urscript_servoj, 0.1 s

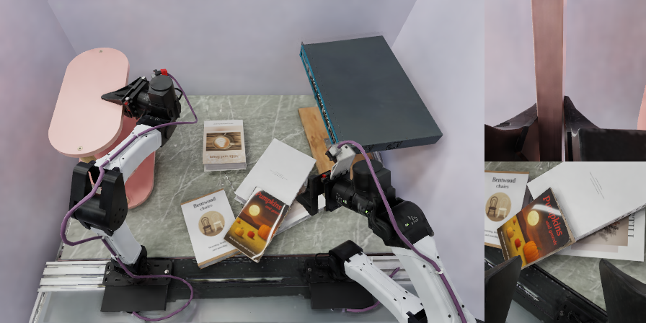R joints 26 36 58 -58 -9 9, 151 -194 272, 65 51 -56, 48 -85 -22, 81. L joints -18 98 76 19 -83 87, 402 360 355, 42 91 -1, 0 -1 -100, 15. Camera -179 8 966, 52 -2 -85, -2 -100 2
servoj([0.4563, 0.6242, 1.0162, -1.0076, -0.1657, 0.1488]) # right
rq_move(23) # right
servoj([-0.3092, 1.7141, 1.3282, 0.3328, -1.4463, 1.5202]) # left
rq_move(210) # left

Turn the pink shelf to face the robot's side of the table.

rq_move(25) # right
servoj([-0.3358, 1.6596, 1.3725, 0.2954, -1.3880, 1.5453]) # left
rq_move(255) # left
